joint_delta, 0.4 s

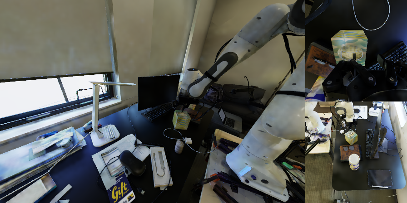R joints -18 0 2 -152 -15 159 51, 440 -138 175, 10 -13 -99, 79 61 0, 62. Camera 237 543 576, 51 -73 -45, -79 -61 8

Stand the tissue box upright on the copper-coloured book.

R496518497510484510515499
